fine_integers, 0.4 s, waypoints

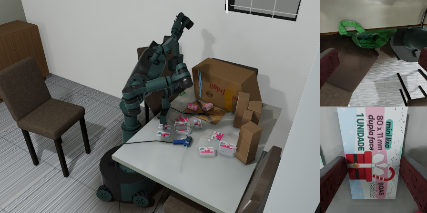R 333 -102 18, -1 0 -100, 8 100 0, 48. L 349 308 219, 2 -2 -100, -45 -89 1, 78. Base. Head -8 63. Camera 578 -1673 1271, -14 81 -56, 98 18 0
33333,-10176,1807,-1196,-31306,-52,4847,34875,30829,21894,30422,-7307,395,7772,0,0,0,-1391,10992

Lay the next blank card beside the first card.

33368,-10373,1207,-1195,-31309,-58,4611,34800,30811,21856,30393,-7196,365,7802,-9,-5,11,-1386,10948
